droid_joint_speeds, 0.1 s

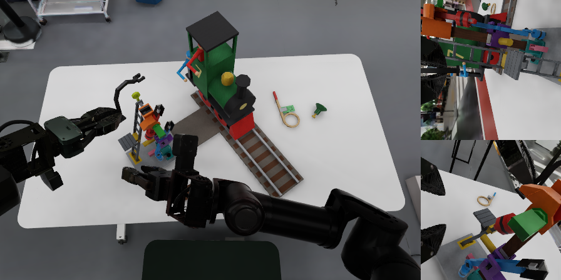R joints -40 -24 74 -115 -102 4 -48, 369 197 164, 44 70 -56, 24 -69 -68, 44. L joints -59 89 -75 -121 -101 -10 6, 493 236 242, 67 -58 -47, 62 78 -8, 8. Camera 161 -12 856, 39 1 -92, 0 -100 -1

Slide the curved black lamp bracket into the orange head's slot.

[0.13, 0.03, 0.02, 0.00, 0.56, 0.07, -0.06, 0.53, 0.03, 0.17, -0.03, -0.12, -0.19, 0.36, 0.37, 1.00]
